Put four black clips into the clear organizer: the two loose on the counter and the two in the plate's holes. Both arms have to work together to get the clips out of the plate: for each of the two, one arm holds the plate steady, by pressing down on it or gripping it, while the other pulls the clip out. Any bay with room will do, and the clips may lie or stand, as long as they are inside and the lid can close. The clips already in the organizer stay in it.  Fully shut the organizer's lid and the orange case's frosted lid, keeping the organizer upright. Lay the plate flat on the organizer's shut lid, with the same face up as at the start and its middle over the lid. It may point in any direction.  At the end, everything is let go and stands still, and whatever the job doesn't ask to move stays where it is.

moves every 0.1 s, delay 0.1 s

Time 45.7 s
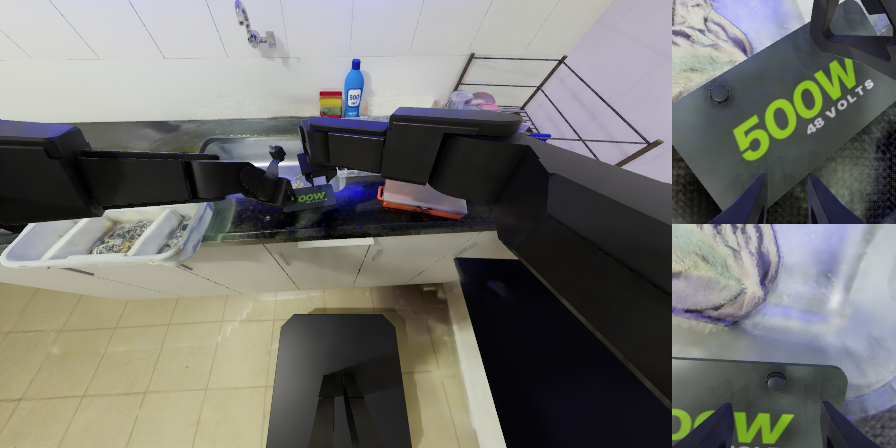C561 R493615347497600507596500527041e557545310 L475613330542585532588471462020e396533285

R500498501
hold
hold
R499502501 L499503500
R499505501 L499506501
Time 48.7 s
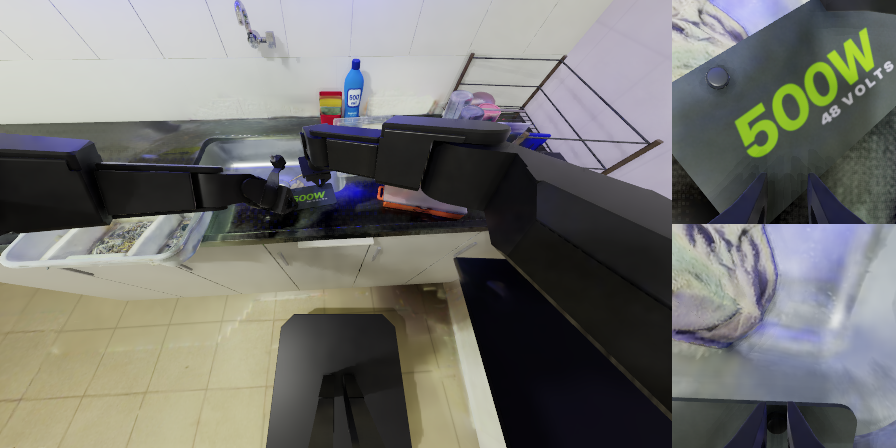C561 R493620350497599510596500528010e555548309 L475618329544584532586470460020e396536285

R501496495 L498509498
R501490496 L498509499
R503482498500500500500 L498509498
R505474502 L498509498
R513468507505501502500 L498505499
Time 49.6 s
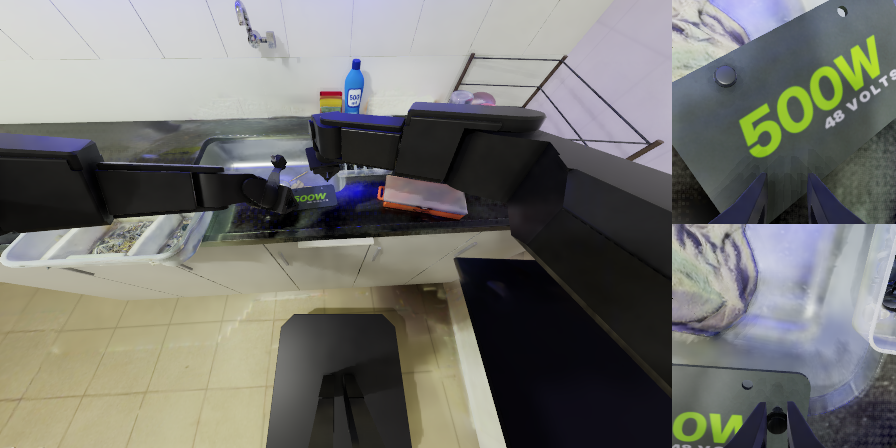C561 R499611350497599515597500524010e564544310 L475618329544584532587470460020e397536285

R537477519511504502500 L499482499
R541480520511505502500 L499478501
R541481521512505502500 L500473504501500500500
R538484517510504502500 L502472506
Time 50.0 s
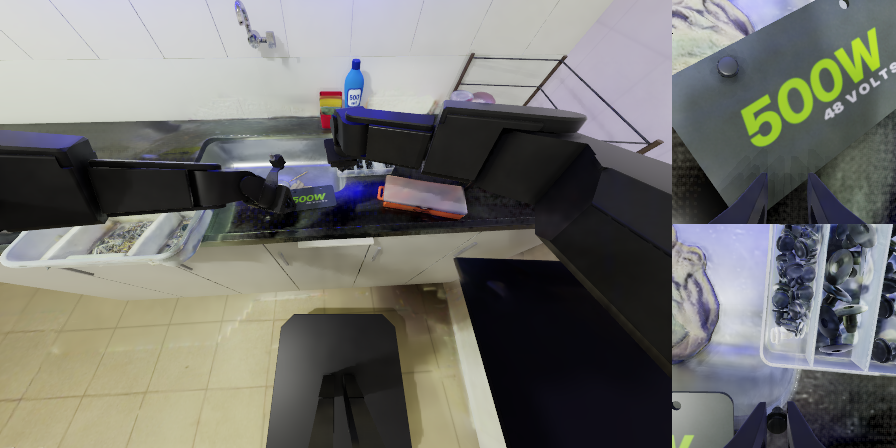C561 R512607357496596528598499519010e576543309 L474617327541586529588471461020e396534285

R538486516510505502500 L503475508501498500523
R539488516510505502500 L500480509499495501523
R538489514509505502500 L502480510499496502513
R536492514509505502500 L504479516498493504500
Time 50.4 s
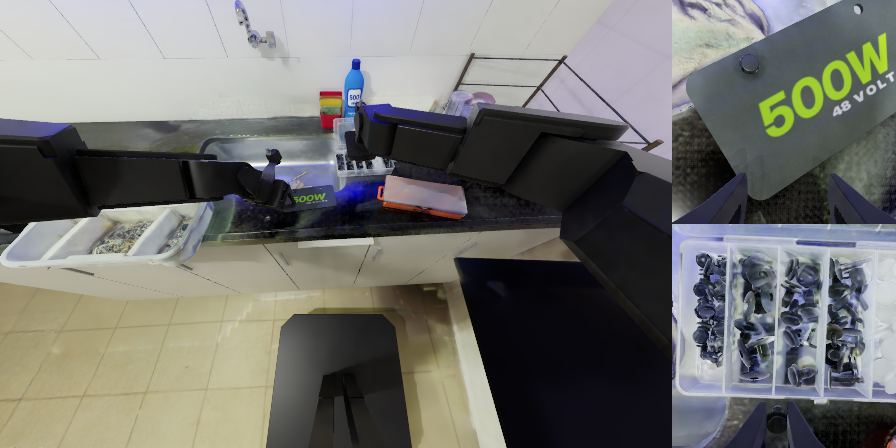C561 R525604362495591540599499514010e587544306 L471614328536589528591474468041e396531286

R532495514509504502500 L506480520495490506500
R519504508506502502500 L508481523495490506500
R508509504503502501500 L503482527496489507500
R502507502 L500484527495488508500
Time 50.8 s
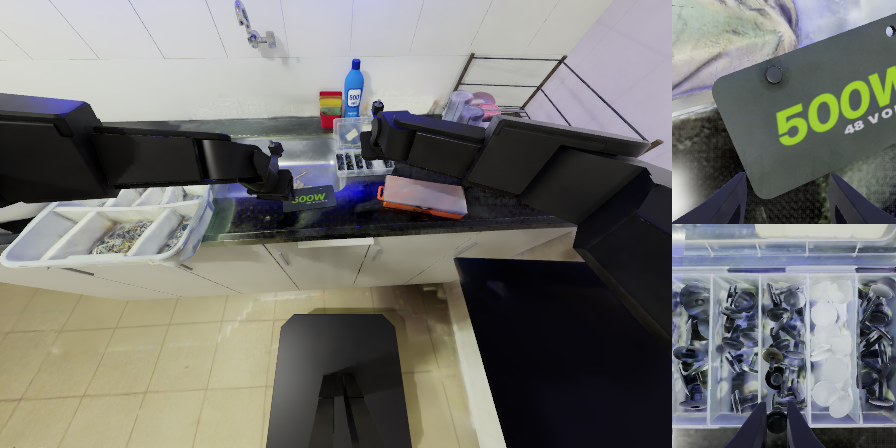C561 R533606366495587548599500510010e594547302 L471612331522595521597481483041e402529291

R501501504 L501484527494487508500
R501496507 L502483527495487507500e523495516
R501493507 L501483528496488507500e522496515
R500493506 L503489524497490505500
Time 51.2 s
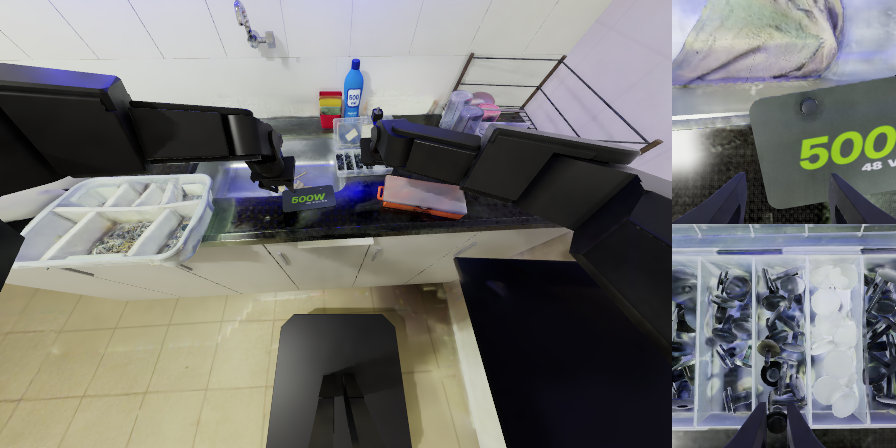C561 R533609365495587548600500510010e594549302 L469610338506599511600494503041e411527298

R500493505 L505496520497491505500
R500493505 L505498515499495503500
R500493505 L506499510
R500494504 L504500506e502508501
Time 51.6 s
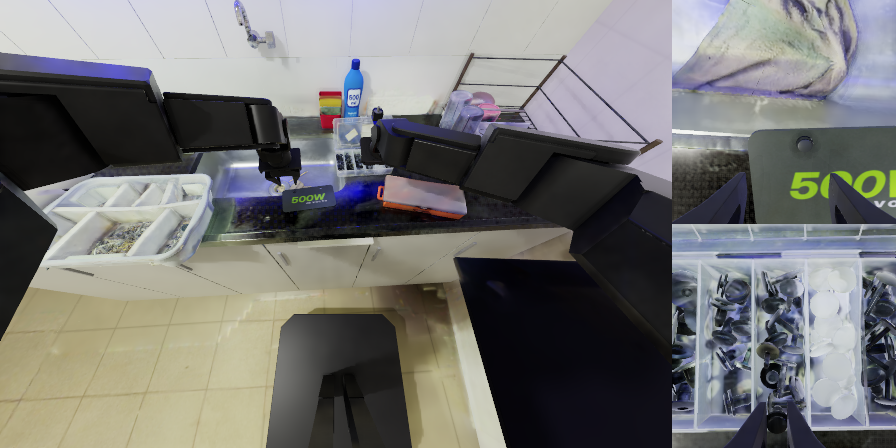C561 R533609365495587549600500509010e594549302 L470611343499600507599500513041e419529302

R500495504 L505501505e502510500
R500497503 L508504501499499498500
R500497502 L509502501
R500497501 L508499504
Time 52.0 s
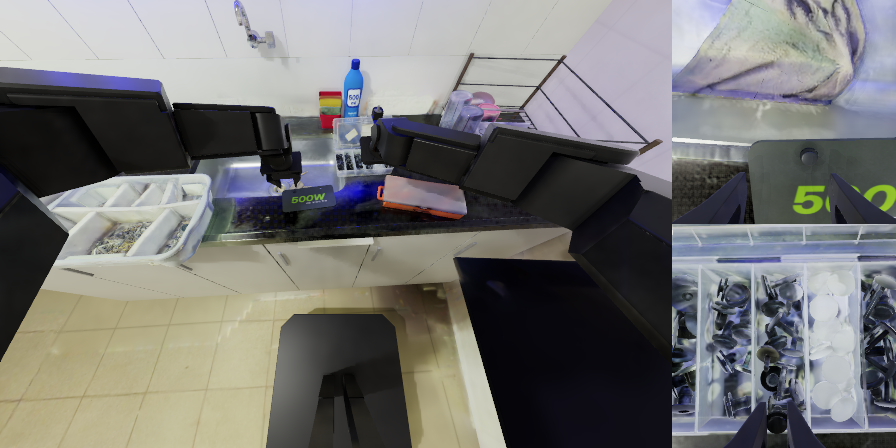C561 R533609366495587549600501509010e594549302 L470613344497600507599502513041e419532302

R500497501 L507499502
R499498501 L506498501
L506495503
L505494503
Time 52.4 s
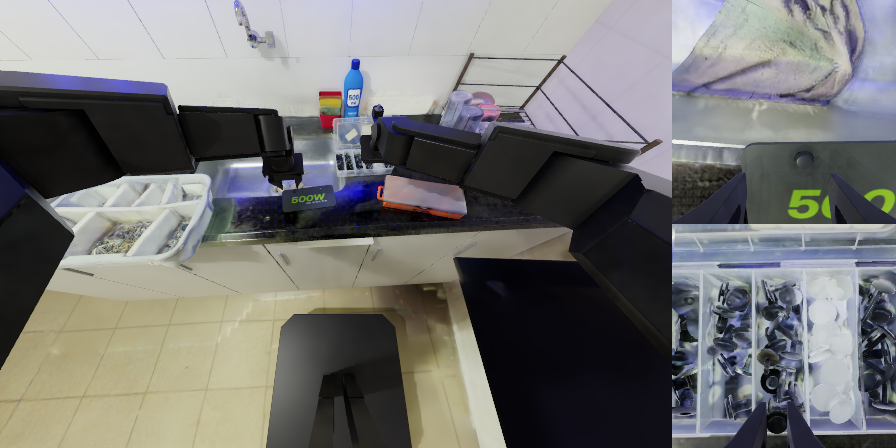C561 R533608366495587549600501509010e594549302 L471615343497600506599502513041e420532303

L505494503
L504495502
L503496502
L502497502
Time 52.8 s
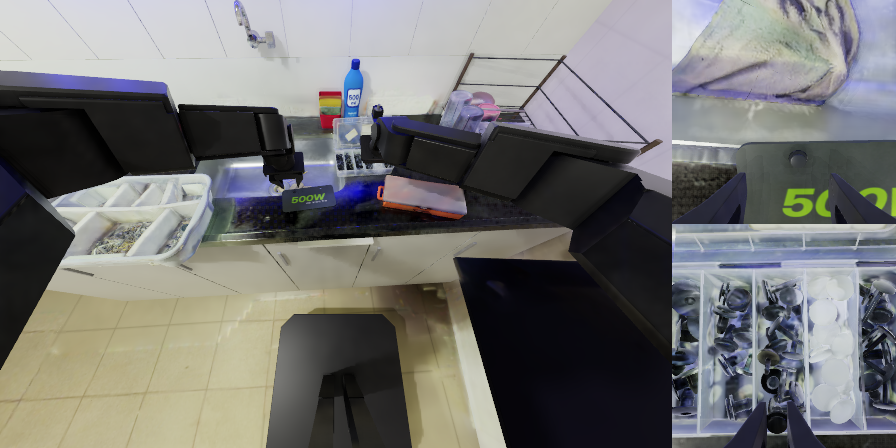C561 R533608366495587549600501509010e594549302 L471614344498600506599501513041e420532303

L501498501
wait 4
R501501500500500500490
R501503500
R502507500
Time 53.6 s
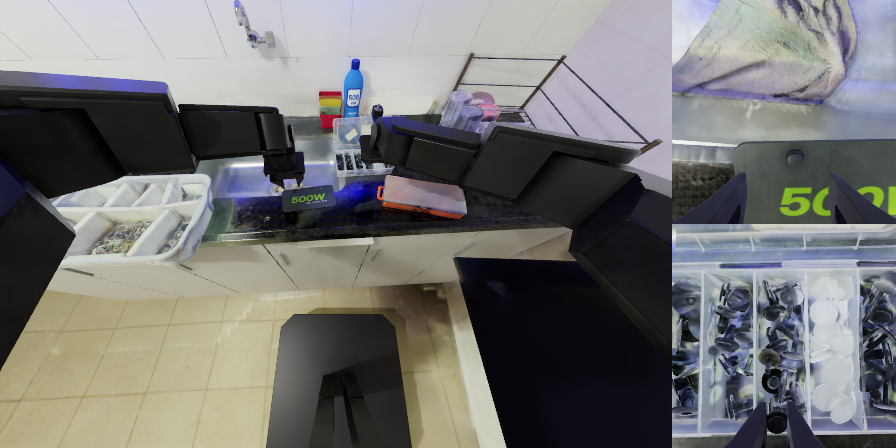C561 R533608366495587549600501509010e594549302 L472614344498600506599501513041e420532303

R503512500
R503515500
R503518498
R502515497
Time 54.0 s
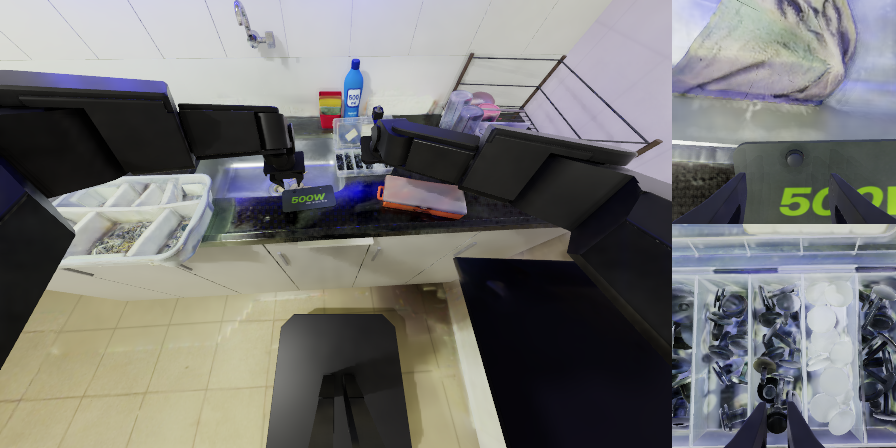C561 R534610367495586551600501509010e594550301 L472614344498600507599501513041e420532303

R501511497
R501507498
R500506498
R500506498499500499514
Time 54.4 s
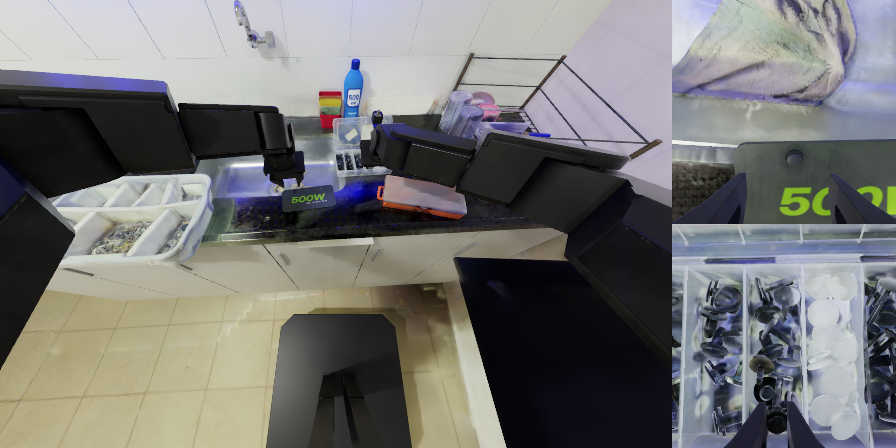C561 R534612367495586550600500509010e593551301 L472614344498600507599501513041e420532303

R501506498499500499511
R501505497499500500508
R502505497
R502506497
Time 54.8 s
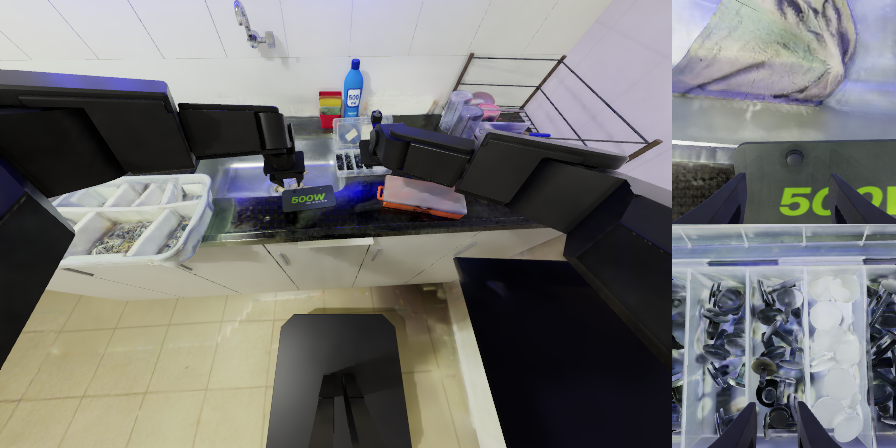C561 R533612367495586550600500509019e593552301 L472614344498600507599501513041e420532303

R502504498
R502501499
hold
R502497500
R501494500
R499485499
R497478498499499501500
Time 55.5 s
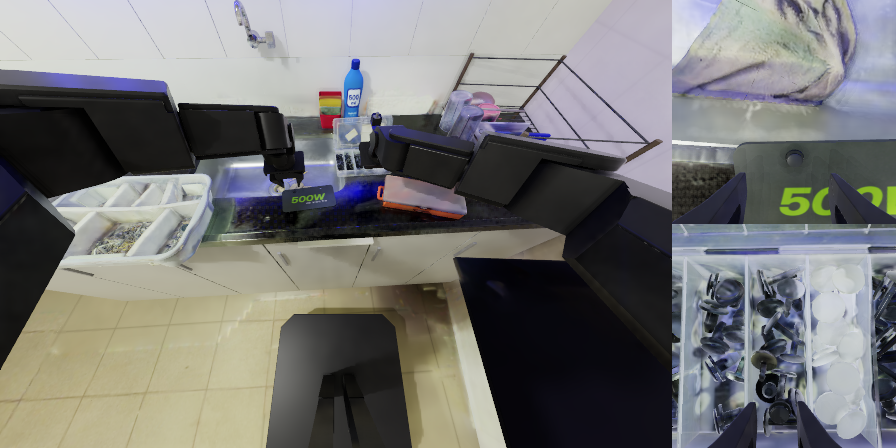C561 R534613366496587549600500509019e593552301 L472614344498600507599501513041e420532303

R486476492498496505500
R479481485496495508500
R475492477494495510500
R473498474493494510500
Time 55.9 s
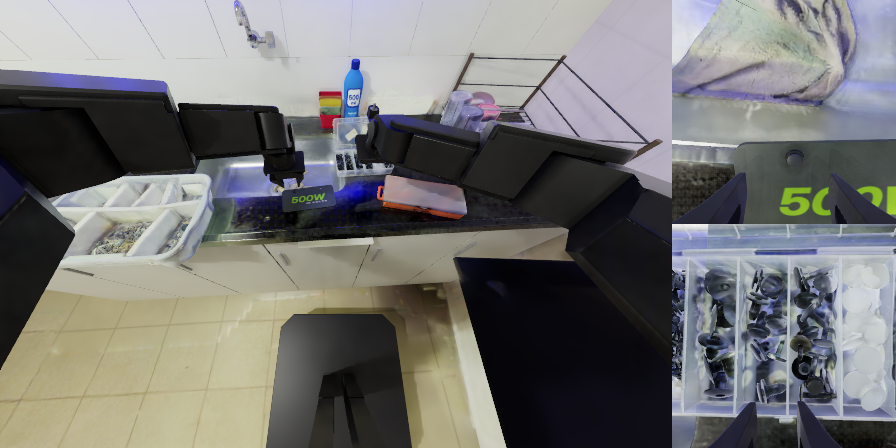C561 R528606363488589545599507512019e593550302 L472614344498600507599501513041e420532303

R476503475493495509500
R473502475493495509500
R469500474493494511500
R470499477494493510500
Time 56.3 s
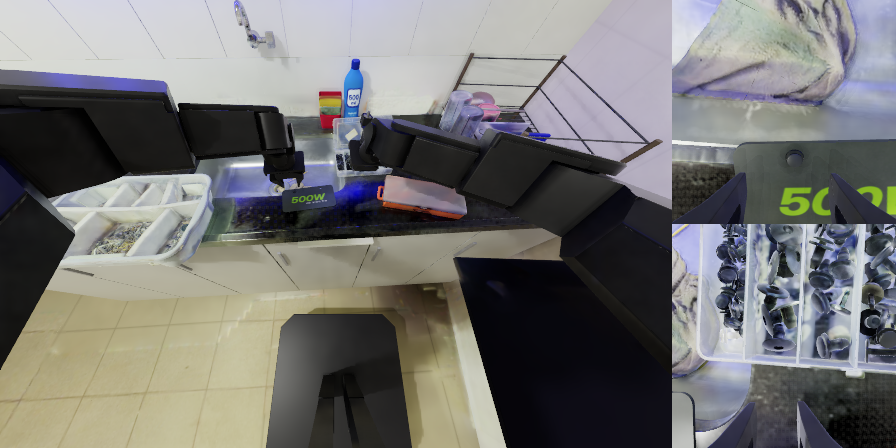C561 R520608355476590535597520516019e594554300 L472614344498600507599501513041e420532303

R467501475494493510500
R465501475493494510500
R465502474493493510500
R470502478495494508500
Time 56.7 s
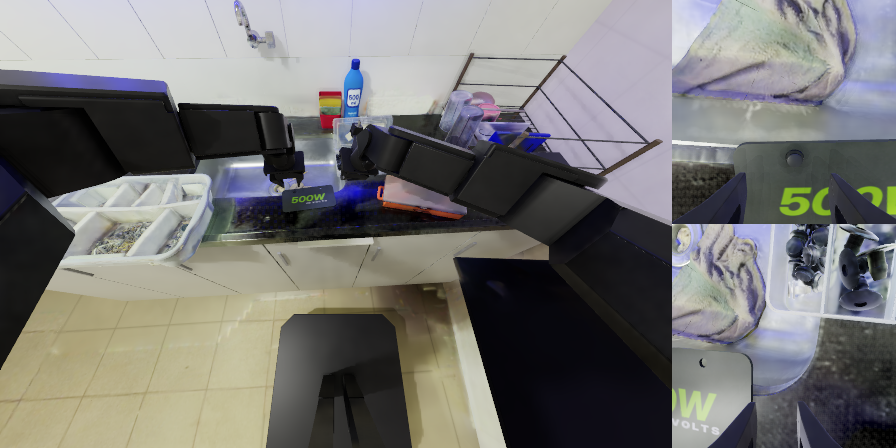C561 R510610347463589525592533520019e593559299 L472614344498600507599501513041e420532303

R477501482496496507500
R480500484496496506500
R481499486497496506500
R482498488498496505500
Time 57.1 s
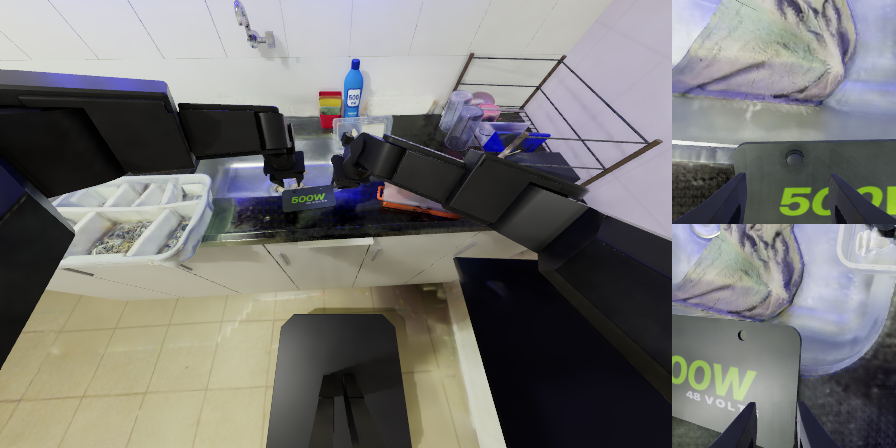C561 R504612341455588518589541522019e591563297 L472614344498600507599501513041e420532303

R485498490498497504500
R488497492498498503500
R489497493498498503500
R489498492498498503500
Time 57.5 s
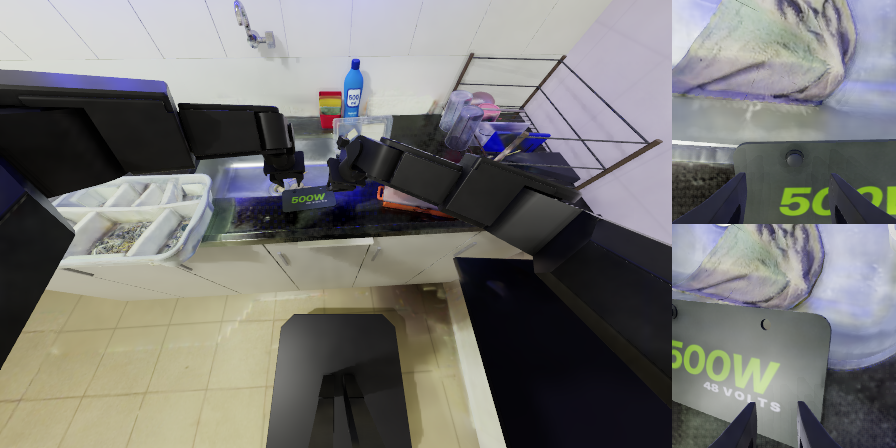C561 R501612339452587515587544523019e590564297 L472614344498600507599501513041e420532303

R488499491498498503500
R488499491498498503500
R490498494499498503500
R492497496
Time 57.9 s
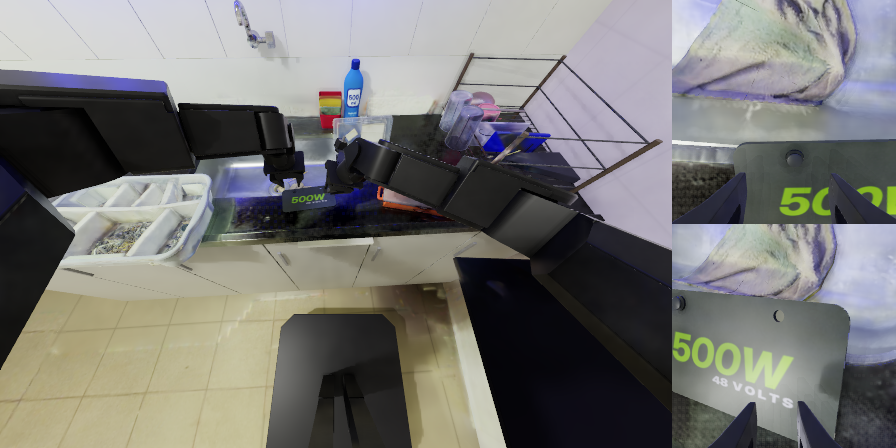C561 R499613337450586513586546523019e589565297 L472614344498600507599501513041e420532303

R494497497
R494497497
R494497496
R495498497
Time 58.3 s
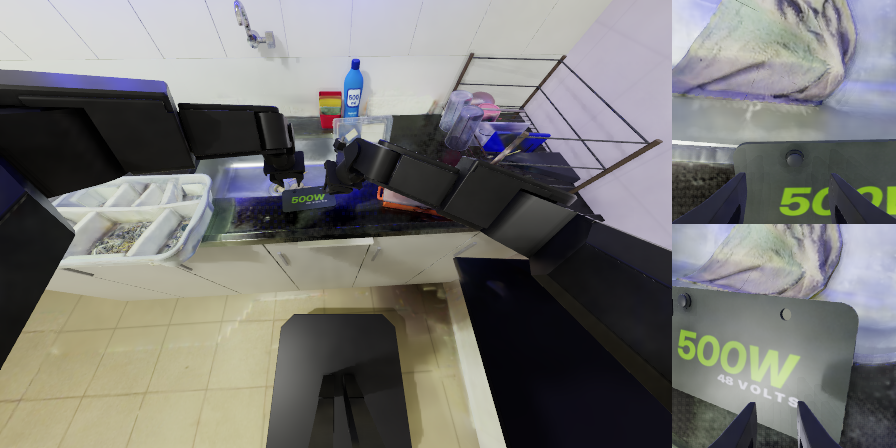C561 R498613337449585513585547524019e589566297 L472614344498600507599501513041e420532303

R497499498
R498499499
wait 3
R500502499500501500500 L501502500
R500504498 L501504500
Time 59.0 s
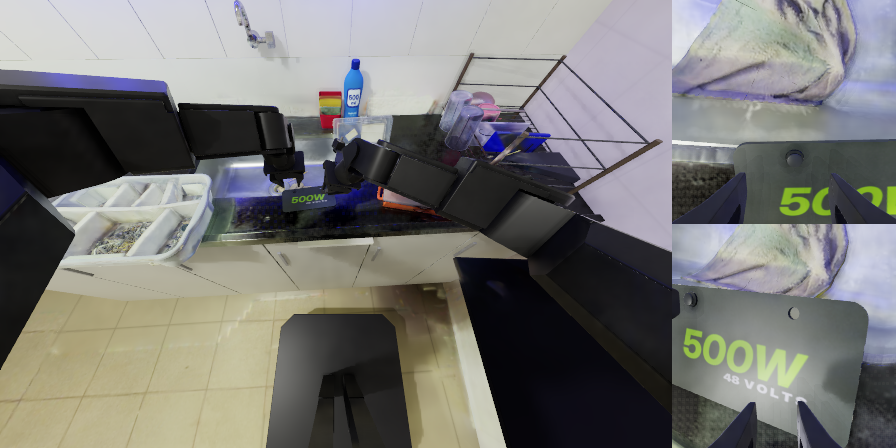C561 R497613337449585512585548524019e588566296 L472614344498600507599501513041e420532303

R500510496500502500500 L503509500501502500500
R501515496500504500500 L504514499501503501500
R501516496 L503518497
R501515497 L502522496
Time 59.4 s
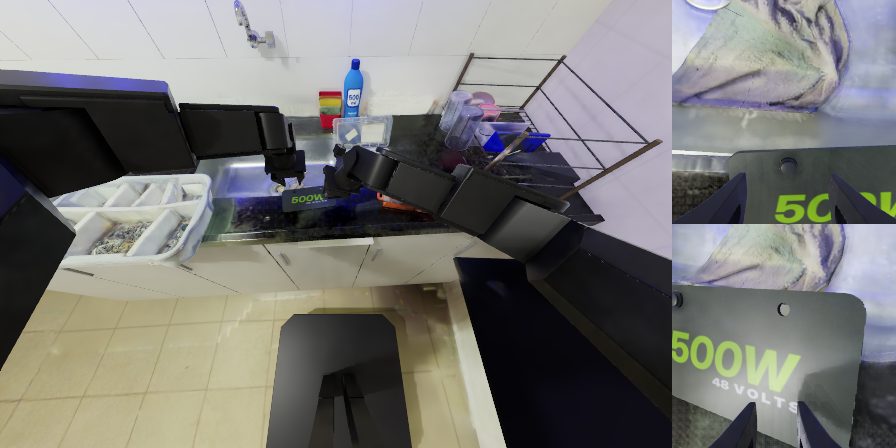C561 R497617335448585514585548521019e588569295 L473614345499600510599500511041e421533303

R502510501 L501522495
R503508502 L499519496
R504508503 L500514496
R505508503 L500512496
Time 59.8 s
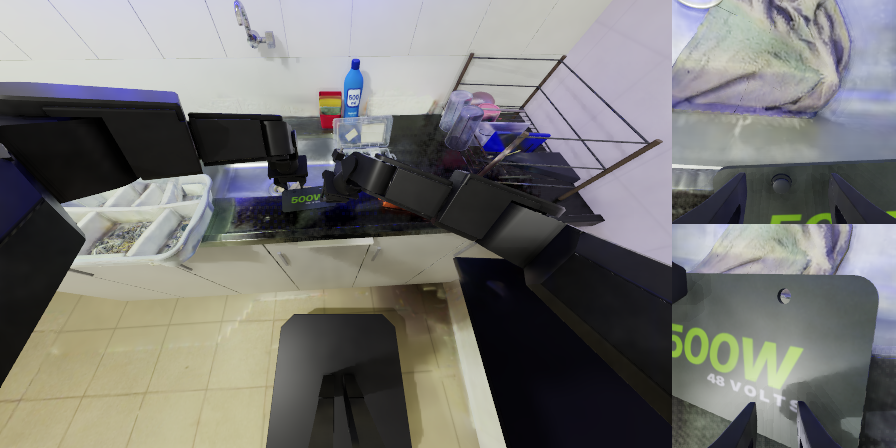C561 R496618334447584513584550521019e588570294 L473618345499600509599500511041e422535303

R505507503 L501511496
R506507503 L501510496
R505507503 L501509495498501501494
R505508503 L501509495498501501494
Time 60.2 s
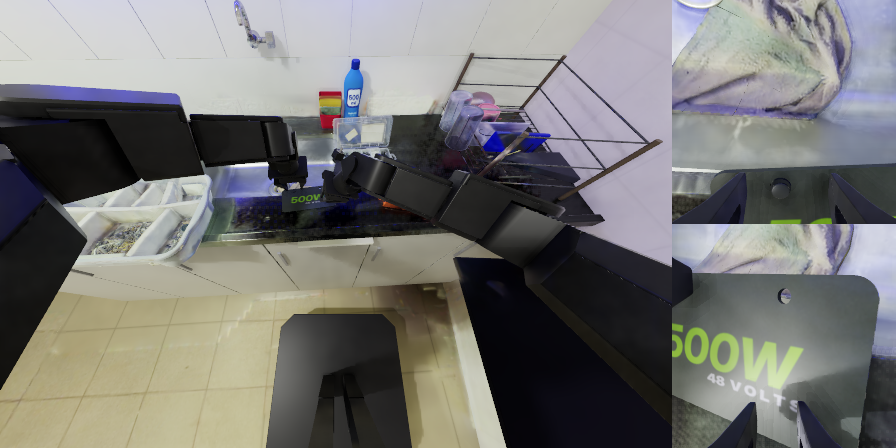C561 R496618334447584514584550521019e588571294 L473619345499600509599500511041e422536303

R505507503 L500509496499501501488
R505506502 L500508496499500500488
R505506501 L499505497499500500488
R505506501 L500504497499500500488
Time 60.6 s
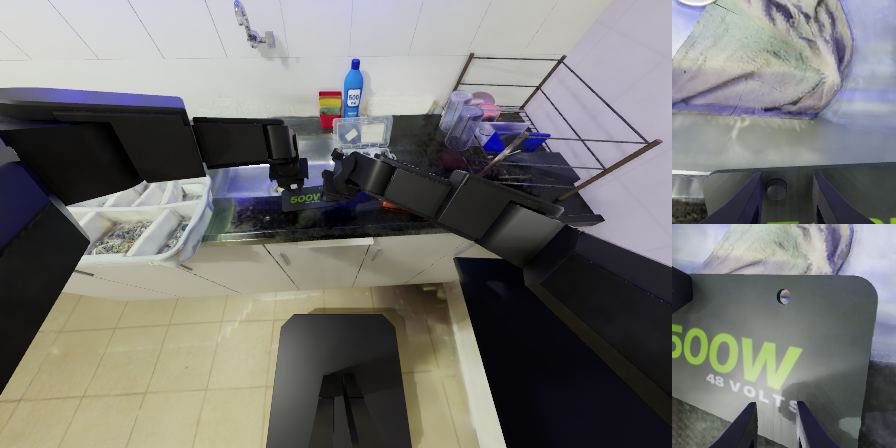C561 R496618335447584514584550522019e588571294 L474620345499600509599500511024e422537303

R505506501 L500504497499500500488
R505506500 L500504497499501500490
R505506500 L501504496499501500493
R504506500 L502504495499501500494
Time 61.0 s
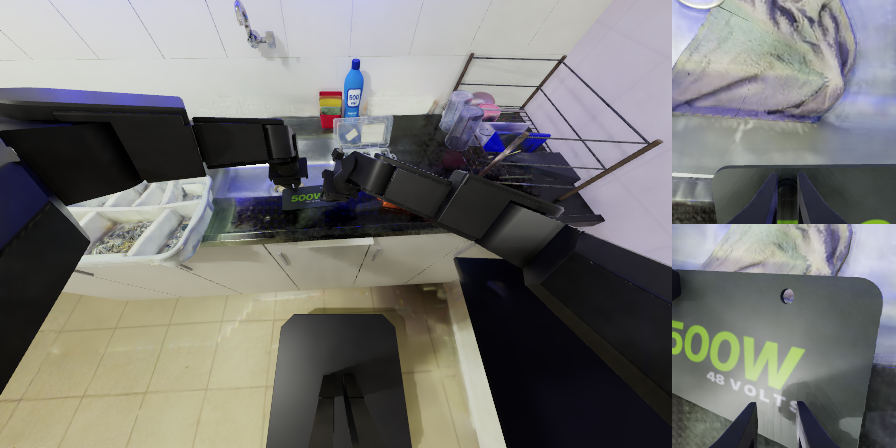C561 R496618335447584514584549522019e588571294 L473620346498600509599500511010e422537303

R504506500 L502504495499501500495
R504506500 L501504496499500500495
R504506499 L501504496499500500504
R504506500 L500503496
R504506500 L500501496
R504506499 L500499497
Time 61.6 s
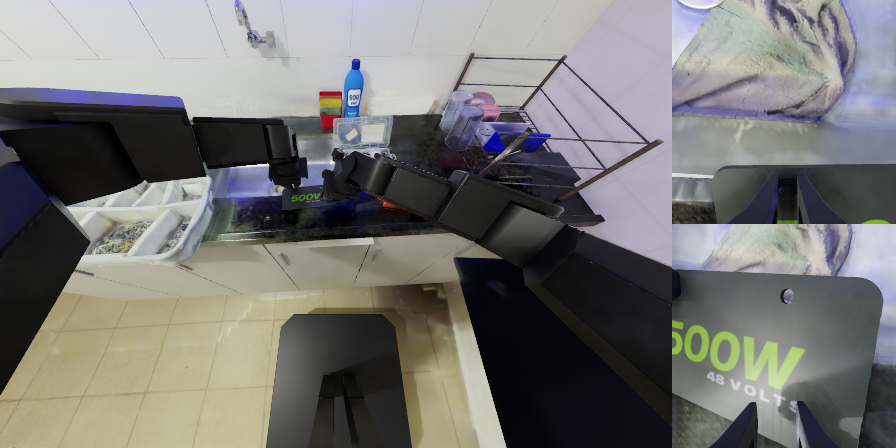C561 R496618335447584514584549521019e588571294 L473620346499600509599500511009e422537303

R504506500 L500492497
R504506500 L500485498
R504506500 L501477499
R504506500 L503470501
R504502500 L505468505
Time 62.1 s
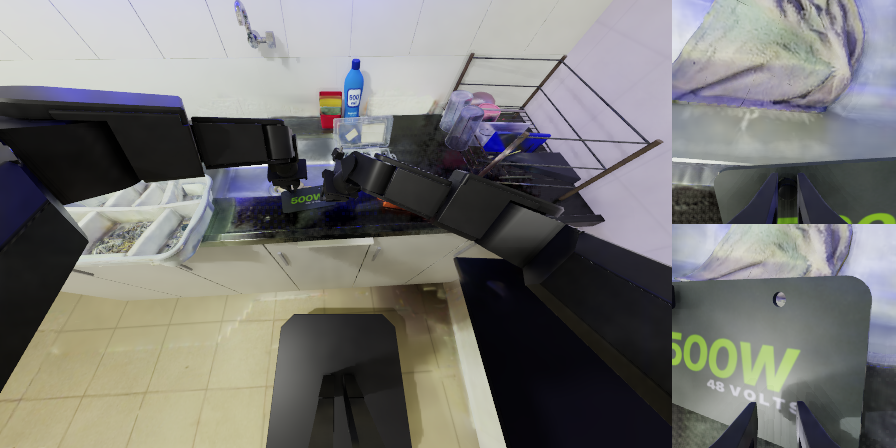C561 R496618335447584514584549522018e588571294 L472619343497600507599502512009e422536303

R504498499 L505470506502502498500
R506487500 L504474508503501499500
R508476500 L504474511504500499500
R517468503 L514475515507500500500
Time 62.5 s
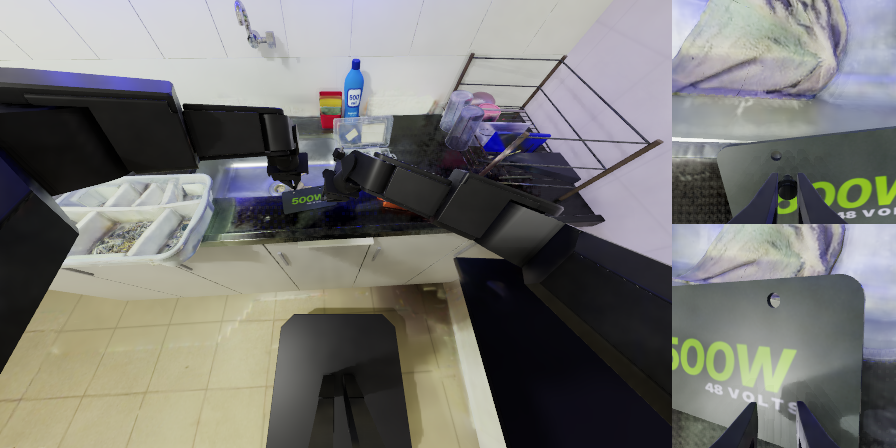C561 R497618335449585513586548519018e588570294 L474613343498600507600501509009e422532304

R526463507503499501500 L524474520509500500500
R530468510504500500500 L529476518508502499500
R531474510505501498506 L532476522510502499500
R532476508506500497506 L529476528512500499500
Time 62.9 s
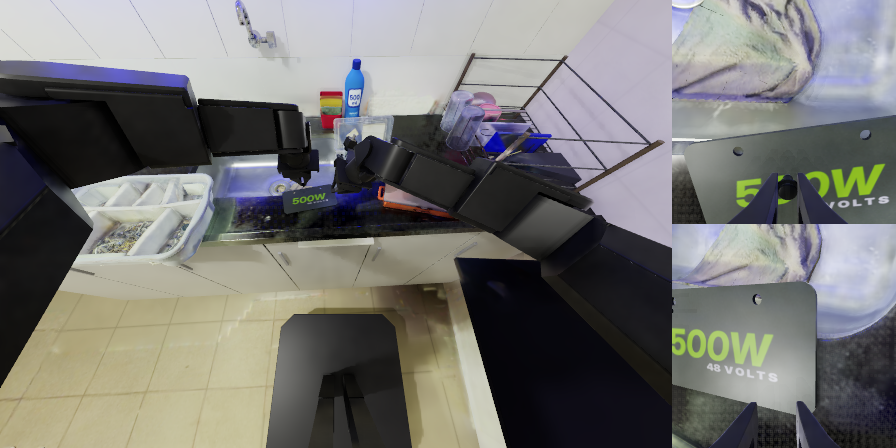C561 R505610337451586515587546519019e595565294 L482611344498599511600502507009e428532306

R536476511507500496500 L534476528512501499500
R528480509506500496500 L523480521509500499500
R526483509506501495500 L523482521508500500500
R527484508507500494500 L526482525510500500500
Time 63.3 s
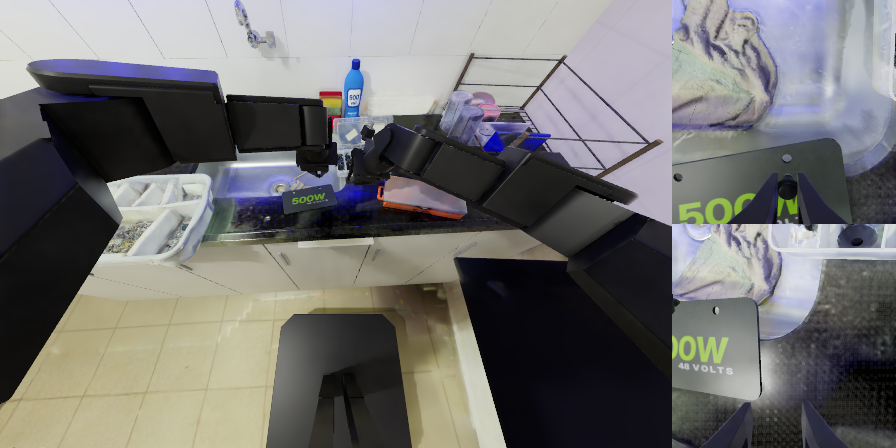C561 R516605340456587520589541519024e603559293 L494608350498598522600501504009e437532309

R536482512508501493500 L535482526512501500500
R529484510506501495500 L524483519509500499500
R528485509507501494500 L522484519508499499500
R530484509508500493500 L525485522509499500500
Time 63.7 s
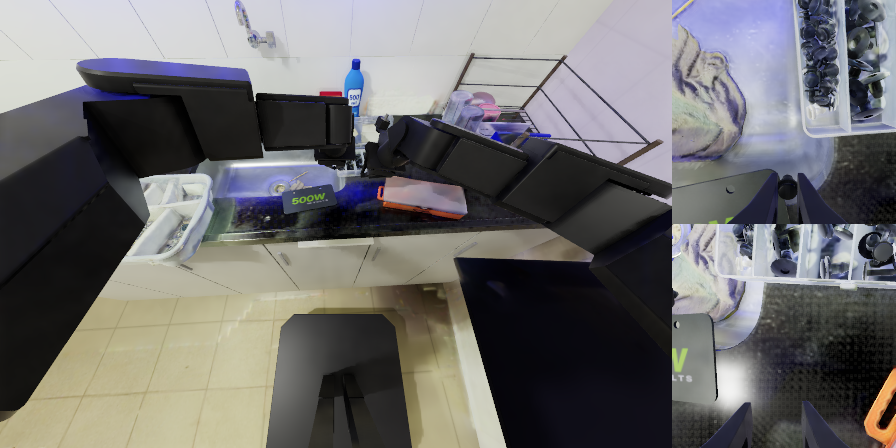C561 R527603344464589527593532519024e608554292 L505605356499594533600501501009e447533311

R537481511508501492500 L533486523510500500500
R529483510506501495500 L525488516507500499500
R526484508506501495500e515488493 L518492515506499499500
R530485509507501493500 L517493518507499499500
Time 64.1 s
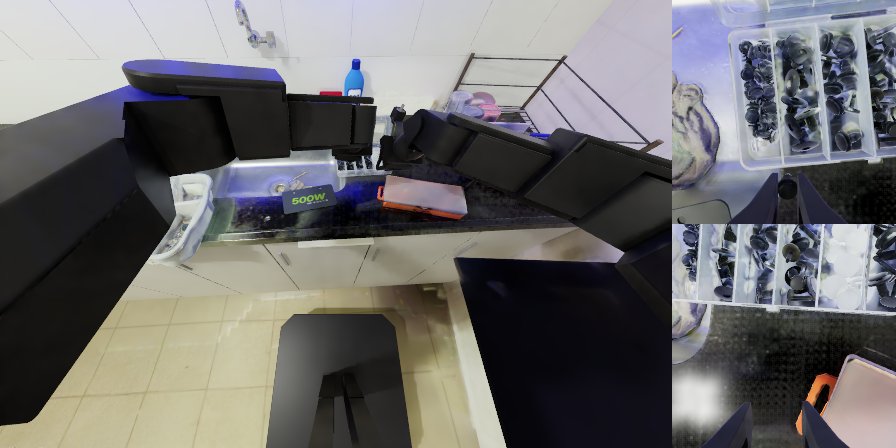C561 R538599349473590535596522519024e613549291 L516603361499591542600501499009e457533312

R537483511508501493500 L522493518507499500500
R529484508506501494500 L518492513505500499500
R525485507506501495500 L510495510503499499500
R520486506506500495500 L501499510503498500500
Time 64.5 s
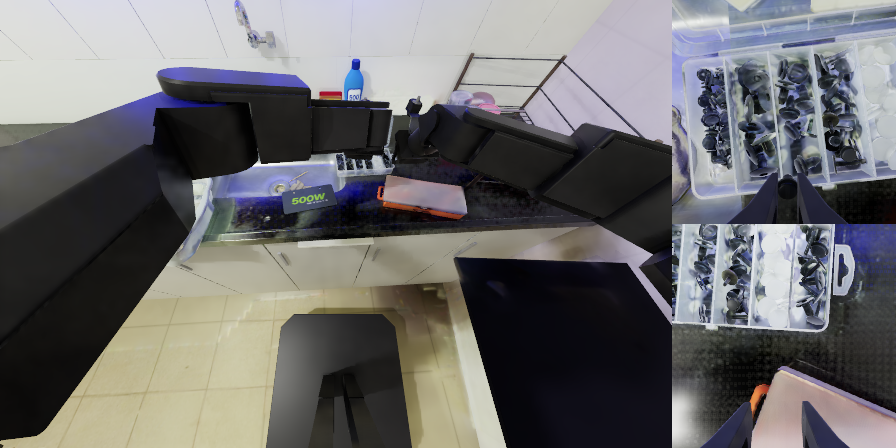C561 R549597353482589542598512517024e617545288 L524604364501588547600501497009e464535312

R523486506505500495500 L500500510503497500500
R520485506505500496500 L504499506
R517487505504501497500 L504497506
R514489504503500498500 L502495507
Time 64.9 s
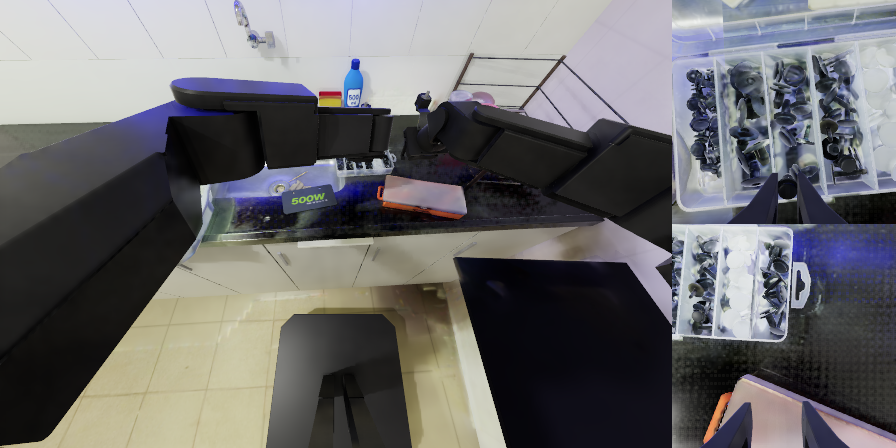C561 R555595355487588546598506517024e620543287 L524607365500588548600501498009e466537311

R513489504503500498500 L500494508
R514488504504501498500 L500494508
R513489504504501498500 L501494507
R513490503503500497500 L501495506
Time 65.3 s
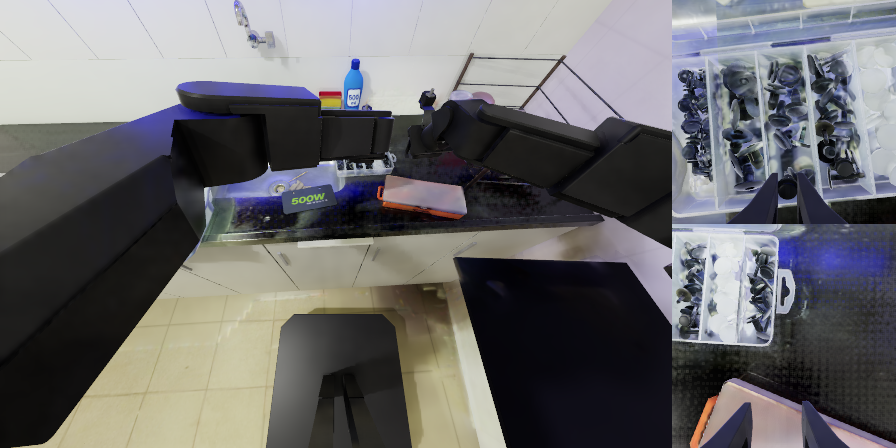C561 R558594356489587548599504517024e621542287 L525608366500588548600501498009e467538311

R512489503503500497500 L501495507
R510489503503501499500 L500494506
R508490502 L499492507
R507492501 L498491507
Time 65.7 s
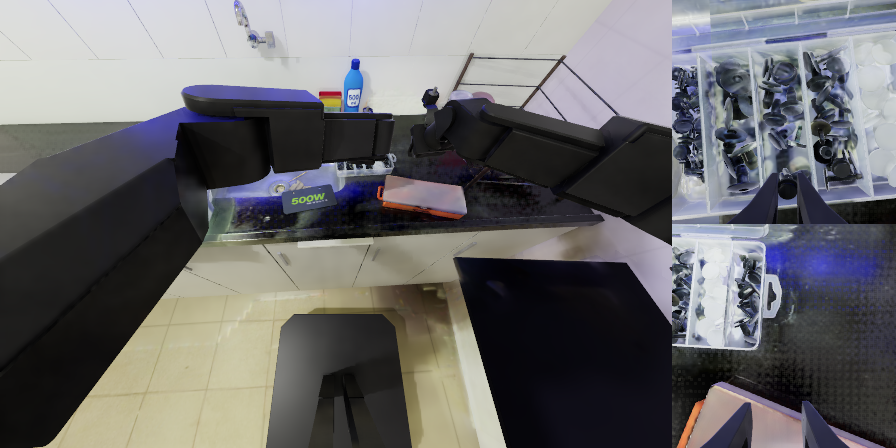C561 R560593356491586549599501517024e622541286 L526609366500588548600501498009e468539311

R506492501 L498491507
R506493500 L499491507
R504493501 L499491506
R501495501 L499492505
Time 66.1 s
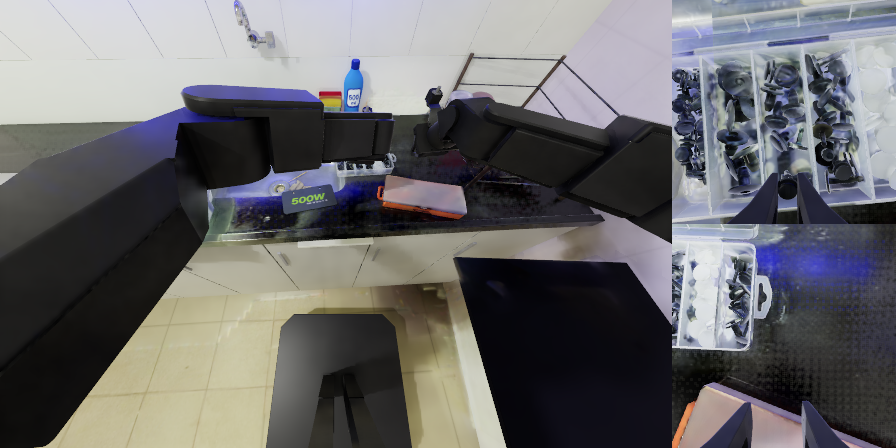C561 R562593357492586550599501515024e622540285 L526609366500588548600501499009e468539311

R499496500 L500494503
R499498499 L500495503
R499498499 L500495503
L500496502
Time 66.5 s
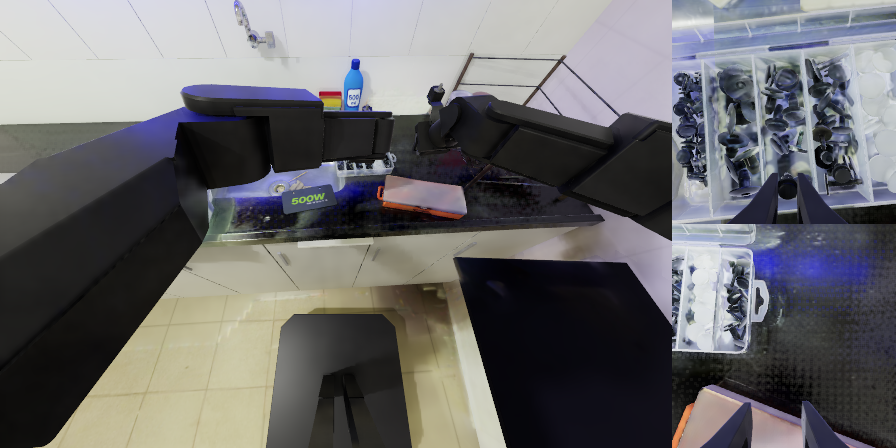C561 R562592357492586551599501515024e623540285 L526608367500587549600501499009e468539311

L500498501
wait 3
L500502500
L500503500
L500508500
L501512499
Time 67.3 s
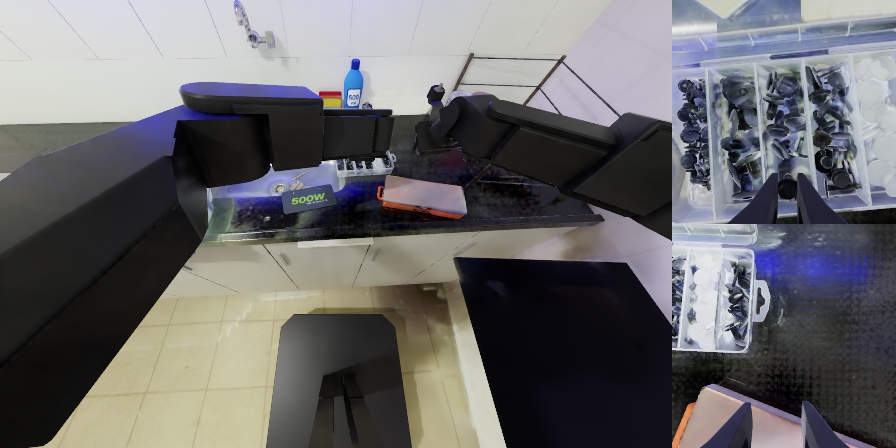C561 R562592357492586551599501516024e623540285 L525607368500587550600501499009e468538311

L502516498
L502521495
L500521493
L499517494
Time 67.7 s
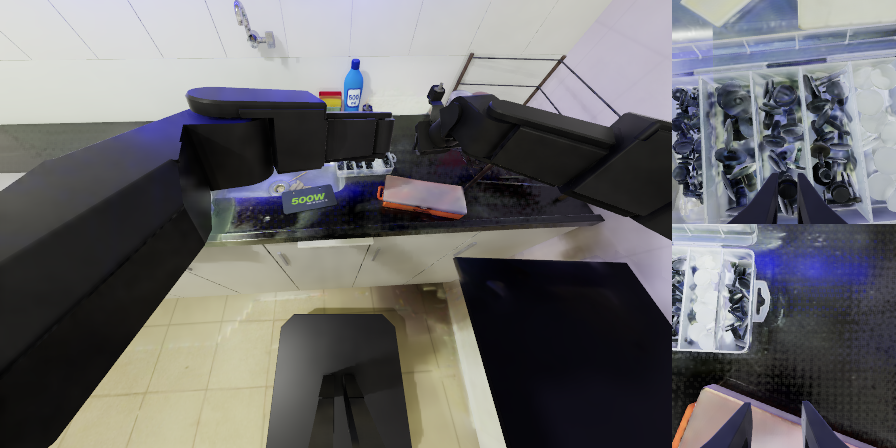C561 R562592357491586551599501516024e623540285 L526609369500586551600501499009e469540311

L500511496
L500509496
L501509495498501500514
L501509494498501500511
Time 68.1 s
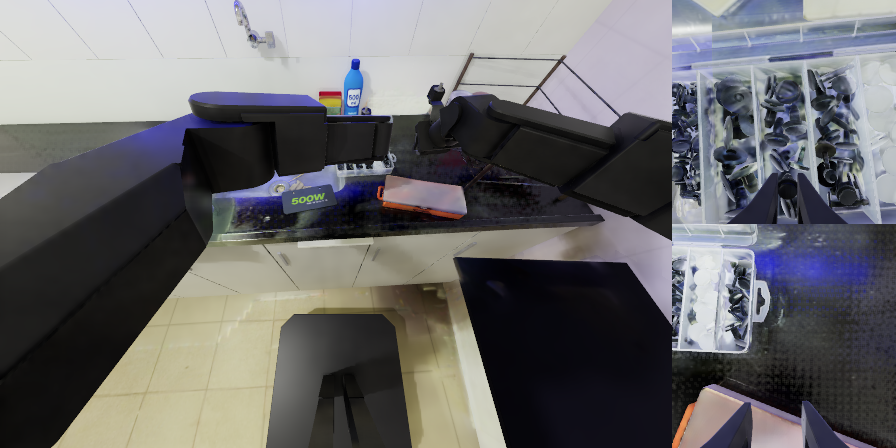C561 R562592357491586551599501516024e623540285 L526611369500586551600501500011e469541310

L500509495498501501507
L500508495
L500505497
L500503498
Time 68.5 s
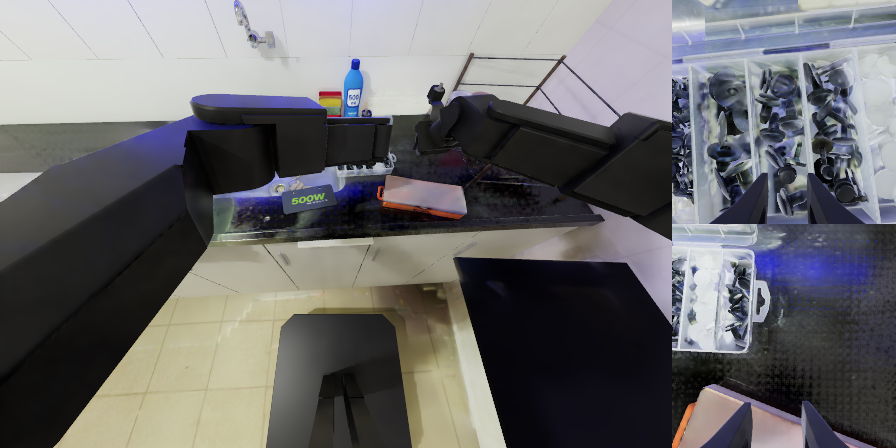C561 R562592357491586551599501516024e623540285 L526612368500587550600500499019e469541310

hold
hold
L500497500
L500493500
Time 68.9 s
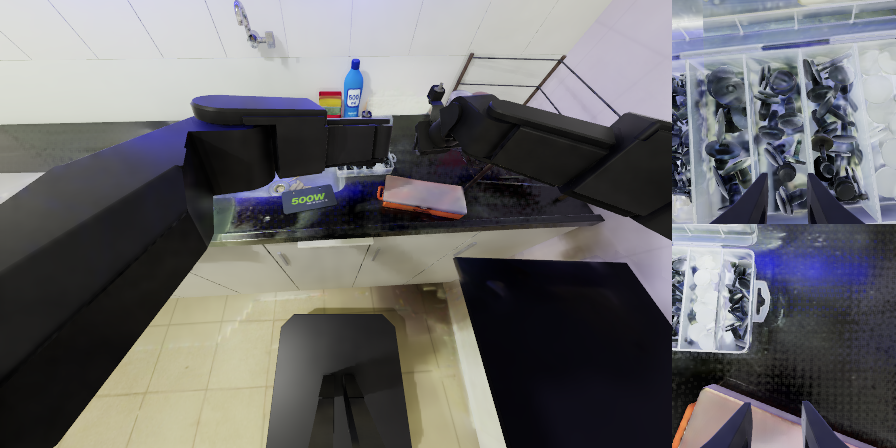C561 R562592357491586551599501516024e623540285 L526612368500587549600500499019e469541310

L499483500
L498475500501502500500
L495471499501508500500
L485474498499512501500
